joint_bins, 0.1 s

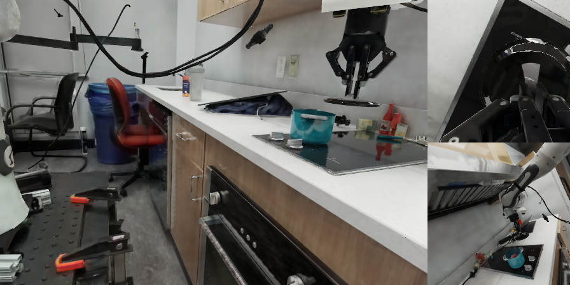R joints -17 28 13 -84 -6 113 -31, 694 -85 147, 2 0 -100, -46 89 -1, 12. Camera 204 -479 170, 39 88 -27, 92 -38 6

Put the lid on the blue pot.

132 129 129 129 127 128 133 0
